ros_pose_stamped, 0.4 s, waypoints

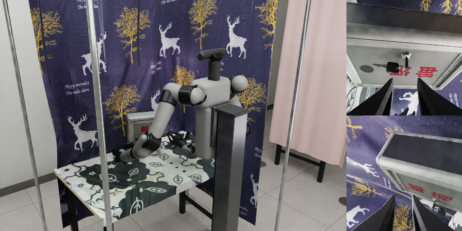R 379 -29 180, 87 24 42, 43 3 -90, 20. L 460 189 136, 69 -73 5, 5 11 99, 29. Camera -1025 1100 959, 72 -60 -34, -64 -77 0
right_pose: {position: {x: 0.3791, y: -0.0287, z: 0.1799}, orientation: {x: -0.440, y: 0.306, z: -0.541, w: 0.648}}
right_gripper: {position: 0.0204}
left_pose: {position: {x: 0.4602, y: 0.1891, z: 0.1360}, orientation: {x: 0.627, y: 0.290, z: 0.230, w: 0.686}}
left_gripper: {position: 0.0291}

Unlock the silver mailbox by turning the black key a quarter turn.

right_pose: {position: {x: 0.3790, y: -0.0287, z: 0.1798}, orientation: {x: -0.440, y: 0.306, z: -0.542, w: 0.647}}
right_gripper: {position: 0.0199}
left_pose: {position: {x: 0.4901, y: 0.1457, z: 0.1379}, orientation: {x: 0.639, y: 0.247, z: 0.185, w: 0.704}}
left_gripper: {position: 0.0297}
